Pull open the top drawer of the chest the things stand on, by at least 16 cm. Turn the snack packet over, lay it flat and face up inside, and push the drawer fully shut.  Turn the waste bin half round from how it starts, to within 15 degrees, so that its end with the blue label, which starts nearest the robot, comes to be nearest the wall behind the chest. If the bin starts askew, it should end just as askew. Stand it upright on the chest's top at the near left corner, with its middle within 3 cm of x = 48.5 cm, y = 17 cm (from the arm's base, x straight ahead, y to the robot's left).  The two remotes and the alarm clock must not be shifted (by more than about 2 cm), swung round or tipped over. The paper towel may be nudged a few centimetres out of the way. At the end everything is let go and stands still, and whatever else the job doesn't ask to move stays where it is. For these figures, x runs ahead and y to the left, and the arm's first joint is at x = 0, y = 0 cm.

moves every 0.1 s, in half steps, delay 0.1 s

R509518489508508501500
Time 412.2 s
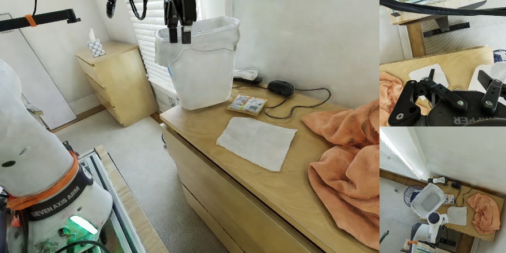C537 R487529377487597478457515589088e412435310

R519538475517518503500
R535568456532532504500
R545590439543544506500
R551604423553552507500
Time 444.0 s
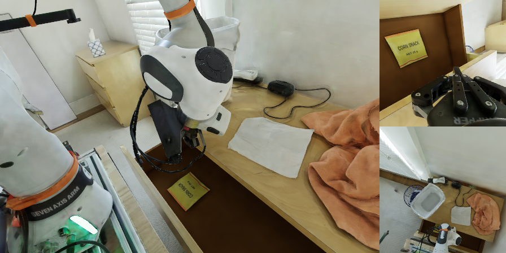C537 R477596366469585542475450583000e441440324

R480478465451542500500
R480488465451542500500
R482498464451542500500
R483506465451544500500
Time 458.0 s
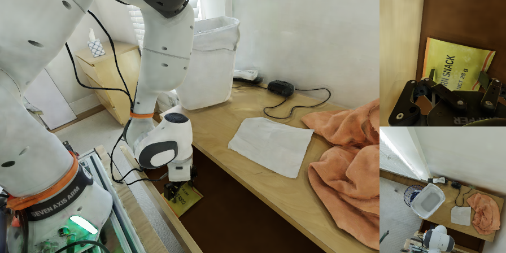C537 R466656351485599492567516572086e478489356

R476482473495498506500
R477482474495498506500
R478484476495498506500
R481482477496498505500
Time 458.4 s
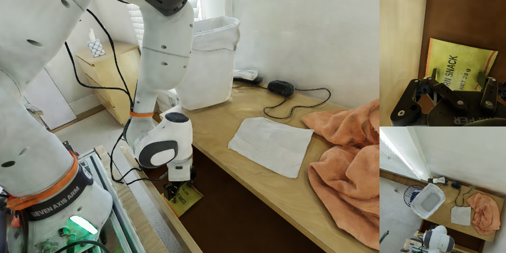C537 R465656350484598491567518572080e478488356

R485478479495498503500
R491474484495498503494
R496468488495498503494
R500462490495498503491
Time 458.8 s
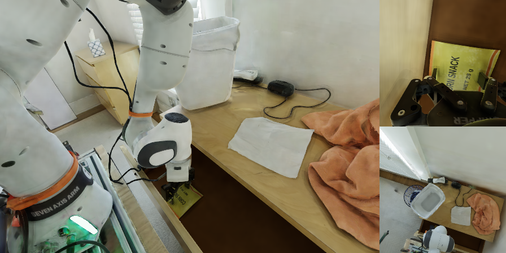C537 R464655349482598489567520572074e477487356

R500458490493498505500
R500456490493498505492
R501454492493498505500
R500454493495498503492
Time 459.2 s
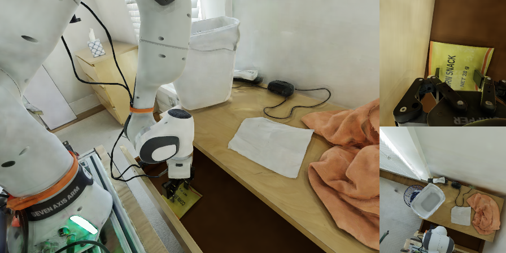C537 R464652349479597487566524571066e476483355

R499456491495498503500
R499460491495498503495
R498464490
R498470490
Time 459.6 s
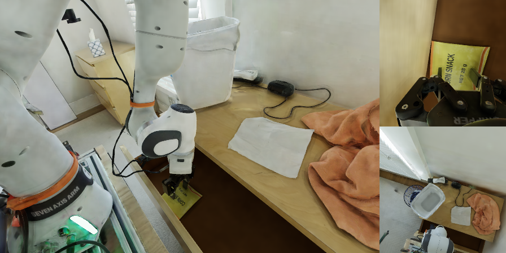C537 R464649350477596486565526571061e474479354

R498476490
R496480491
R498482490
R497484492
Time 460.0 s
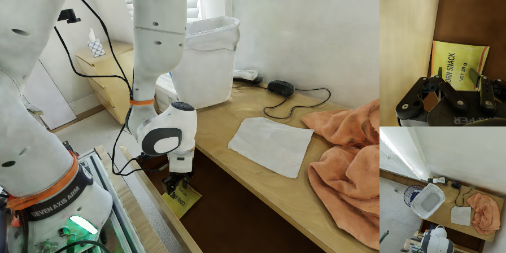C537 R464647349477596485565527571060e473477353

R499486496
R500492497
hold
hold
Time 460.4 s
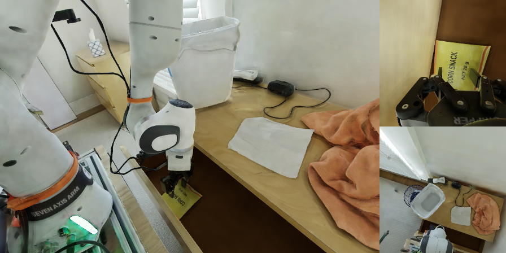C537 R464645349477596485565527571060e472476354

R502504499
R500504500
R500504500
R500504500
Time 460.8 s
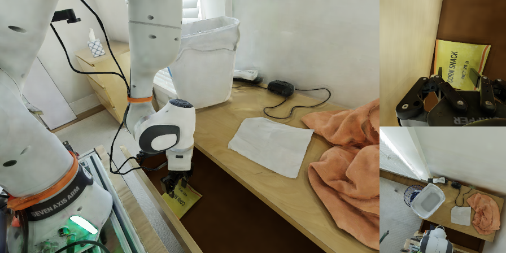C537 R464645348477596485565527571060e472475353

R500504500
R500504500
R500504500
R500504500
R500504500
R500504500
R500504500
R500504500
R501504502
R501504502
R502502503
R504502502
R504502502
R502502503
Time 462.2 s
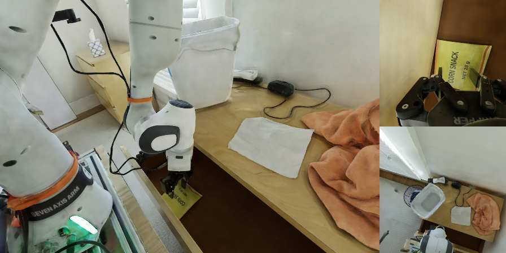C537 R464646348477596484565527571060e472476354

hold
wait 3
R507504503504500495507
R515510504508500490507
R526520506513500484520
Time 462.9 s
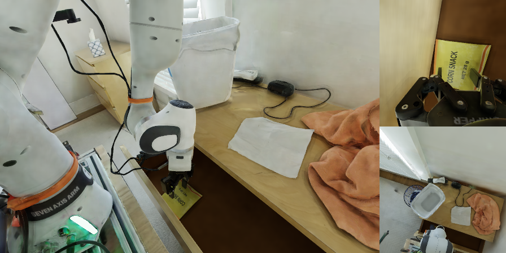C537 R465646349478596485565526571068e473477353

R533528506515500480514
R529528504516500481519
R525526507516500481509
R516524509512498489507
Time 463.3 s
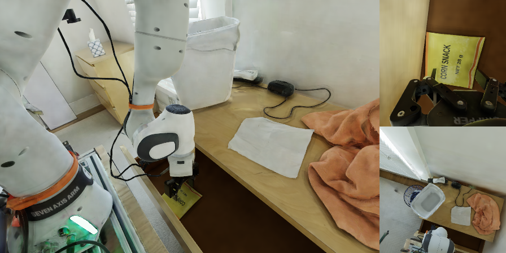C537 R470649348487599491567515572089e476481353

R508524511508498494500
R503526515
R501528516504498499500
R499526516
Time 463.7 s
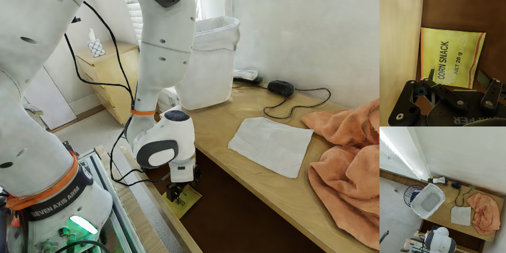C537 R471653348489599493568513572089e479486353

R499526513503498500500
R493516507501498502500
R488508504500498503500
R479500498499498506500
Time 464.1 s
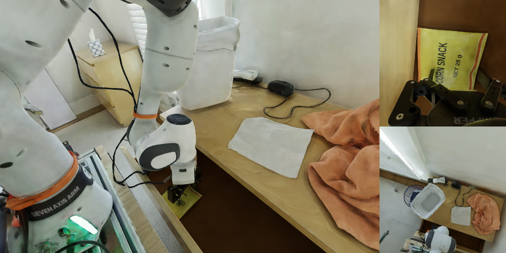C537 R471656348488599492568514572089e480489353

R473496492496498508500
R466492487496498508500
R461490483494498509500
R459490480494498509500
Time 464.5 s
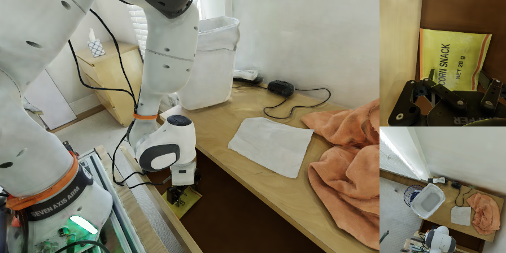C537 R470656347487599492568515572089e480489353

R454490476494498509500
R457488476494498509500
R457488476494498509500
R458488478494498509500
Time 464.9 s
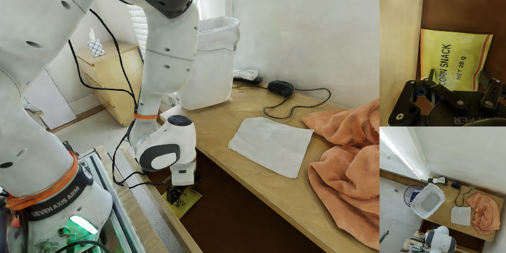C537 R469656347486599491568516572089e480489353

R458488478496498508500
R458488478496498508500
R461488479496498508500
R461488479496498508500
R461488479496498508500
R461488479496498508500
R461488479496498508500
R461488479496498508500
R461488479496496508500
R459486483495502506500
R458484485495506506500
R457480491493512505495
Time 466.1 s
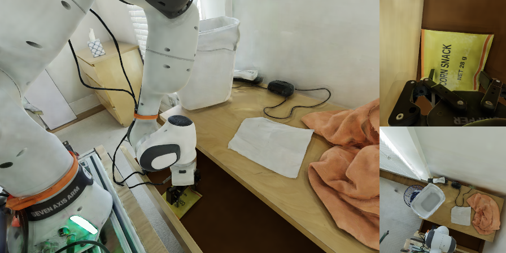C537 R469657347485598491568517571089e480489353

R458478495493518505495
R457476501493520505492
R462476502493520505500
R470476502492516503489
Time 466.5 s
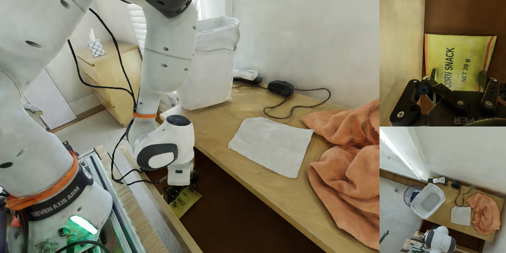C537 R466656347484598490573519565080e479489354

R471476501493514505493
R477478499494512502492
R476480497494510502500
R482480498494506502500
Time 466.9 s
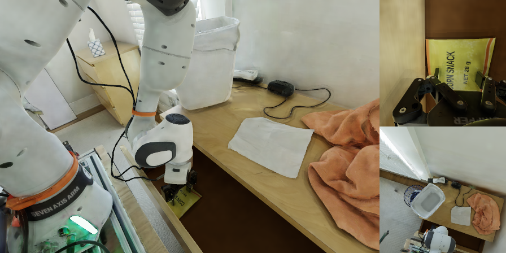C537 R465655347482598490576520561071e479488354

R483480500497504502500
R484480501
R486480500
R488482501
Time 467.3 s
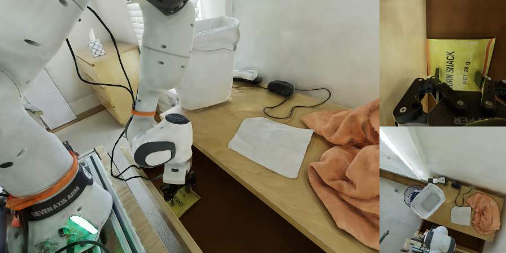C537 R464655346482598489577521560071e478487354

R492484503
R497490502
R500494500
R502500499
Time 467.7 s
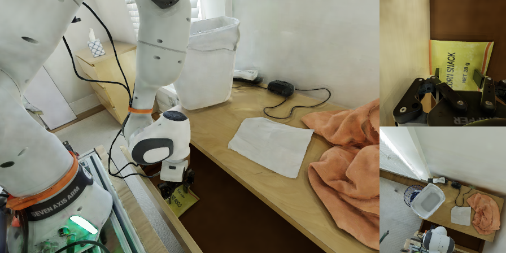C537 R462652347481598488577522559071e477485355

R502504499
R502504499
R502504499
R502504499
R502504499
R502504499
R502504499
R502504499
R502504499
R502504499
R502504499
R502504499
R503504500
R503504500
R503504500
R503504500
R501504502
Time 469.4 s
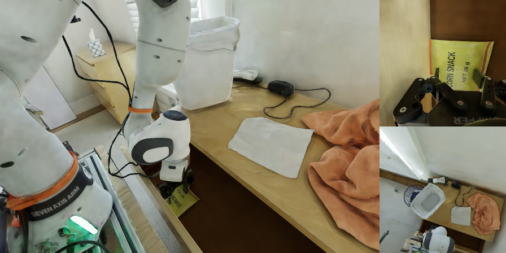C537 R462652347481597488578522559071e477485354

hold
hold
hold
hold
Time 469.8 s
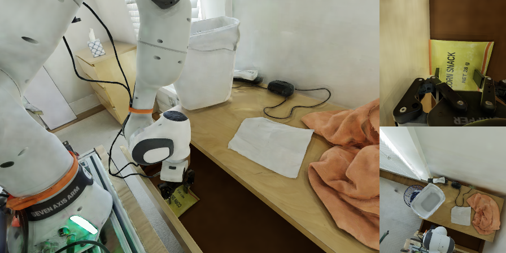C537 R462653347481597488577522560071e477485354

hold
R500494503
R499490506500496497500
R504490512504494495507
R507488517505492494507
R515490521508492490514
R519494523509494489507
R519496523508496490509
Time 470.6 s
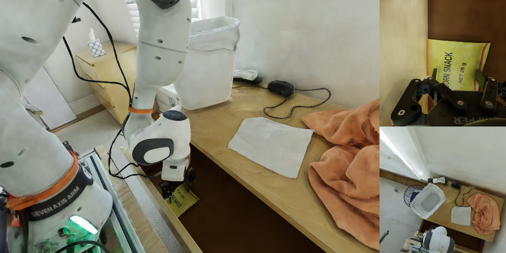C537 R464653348484598490576518563086e477485354

R515500521506496491500
R510506518505498494500
R505510514
R500516510
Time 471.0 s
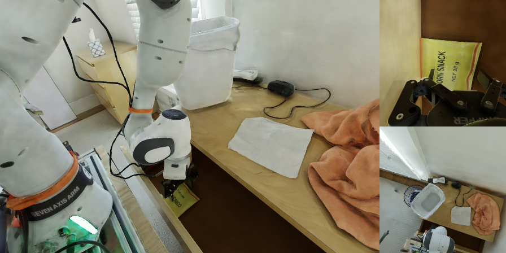C537 R466653350486599492575516564089e477486355

R499522508502500499500
R499524508500502500500
R499526508
R499524508
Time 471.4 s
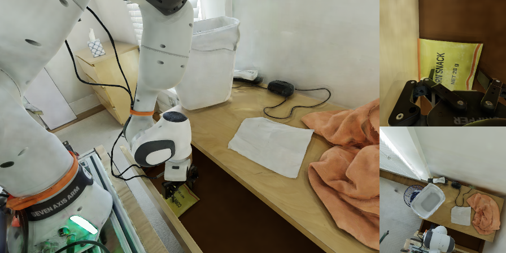C537 R466656350486599492575516564089e478488355

R497520507
R499514506
R499510506
R499510506
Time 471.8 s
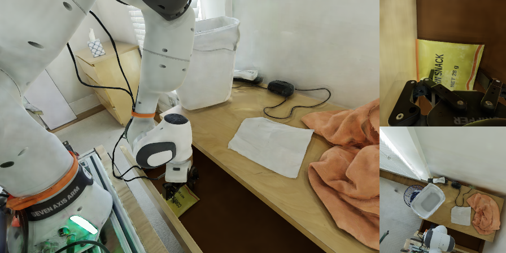C537 R466657350486599492576516563089e479490355

R499510506
R499510506
R499510506
R499510506
R499510506
R499510506
R499510506
R499510506
R499510506
R496508505499504498500
R495504503
R491502501498506501500
R486498498497508502500
R479496495495508503500
R474494491493510505500
R469494487492512506500
R463492482490512507500
R460492481491512509500
R459492480490510510500
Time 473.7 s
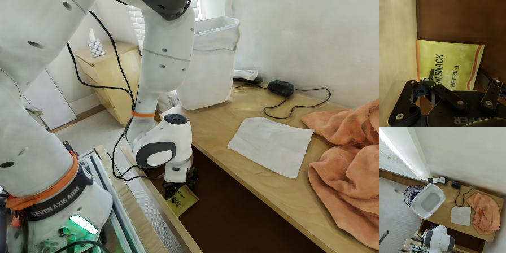C537 R466657350485599492577517562089e478490355

R463492482491508509500
R465492485491508509500
R468494486492508506500
R468494486492508506500
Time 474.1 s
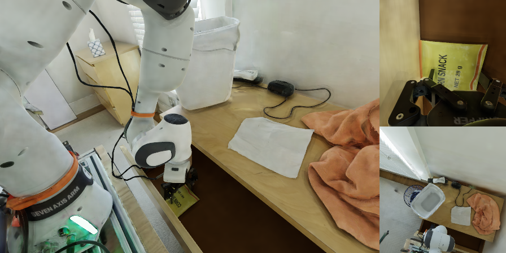C537 R465657349484598491577518561089e478490355

R469494487492508506500
R469494487492506506500
R469494487492506506500
R469494487492506506500
R469494487492506506500
R469494487492506506500
R469494487492506506500
R469494487492506506500
R470492489492506506500
R470490489492506506500
R472486488493506505500
R472482488493506505500
R473478489493504505500
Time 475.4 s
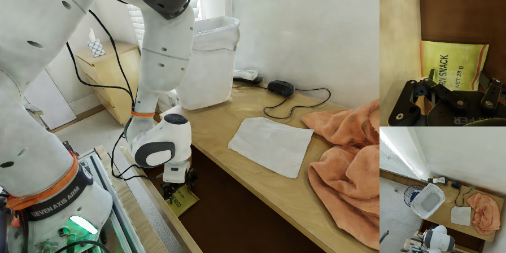C537 R464656349483598490577519561089e478489355

R476472490493504505500
R480468492495502503500
R484462494
R488458496495500503500
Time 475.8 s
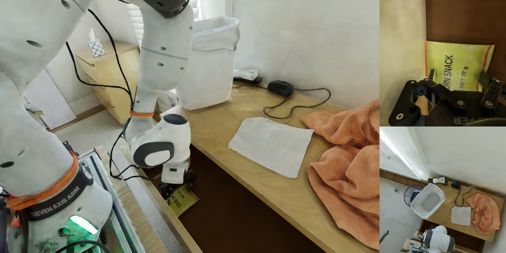C537 R462656348482598489577521560089e478489355

R487456495495500503500
R487458495495500503500
R487462495
R487468495
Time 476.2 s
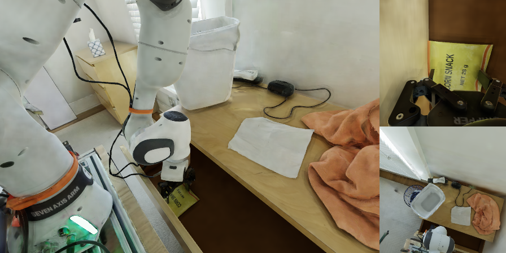C537 R462653348481598489577522560089e477486355

R487472495
R487476495
R487476495
R487478495
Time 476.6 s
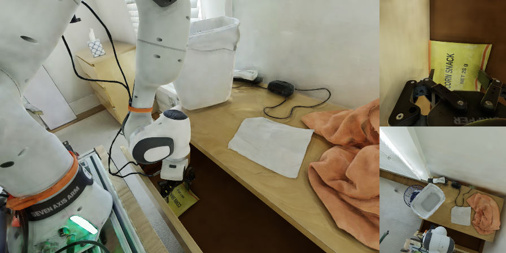C537 R462652348481598489576522561088e476484355

R488480494
R488484494
R490490492
R490496492
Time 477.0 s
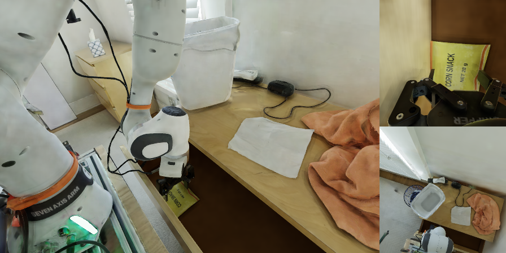C537 R462649348481597488577522560088e475482355

R491500491
R491504491
R491504491
R491504491
R498508497501498502500
R504510502502498499500
R513516508505498494500
R523522516509496491500
R531524520511496488500
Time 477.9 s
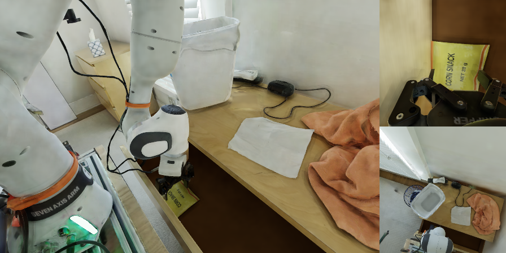C537 R462649348481597488576522561088e474481355

R536528524512496486500
R530532523509500489500
R526536521509502491500
R525542522507504493500
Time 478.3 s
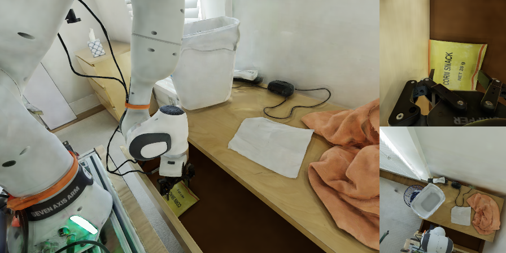C537 R463649348484598489576520562088e474482356

R526546523505506494500
R524548524505506494500
R524548524504508495500
R521542520504508495500
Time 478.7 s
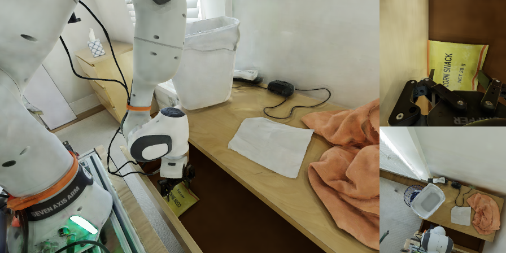C537 R463652349483598489576520562088e475484356

R517536517504508495500
R510530515503510498500
R508526514503510498500
R504524512502512499500
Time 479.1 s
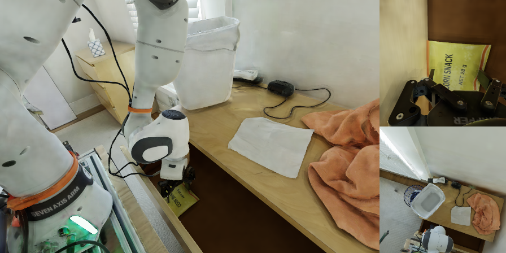C537 R463653348483598488577521561088e476486356

R500522510502512499500
R497518507500512500500
R492516506498510501500
R488514504500510503500
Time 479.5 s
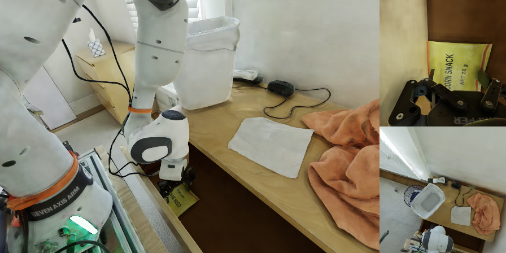C537 R462653348483598488578521559088e476486357

R483514500498508504500
R480512499498508504500
R479512498496508505500
R477512499497508507500
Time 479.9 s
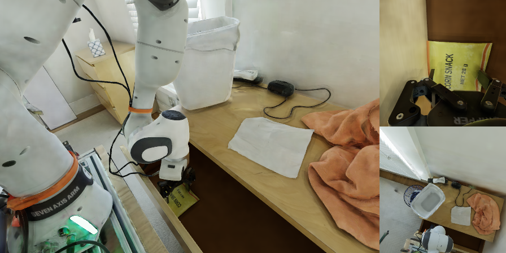C537 R462653348483598488579521558088e476486357

R477512499497508507500
R477510499498508504500
R479510498498508504500
R479510498498508504500
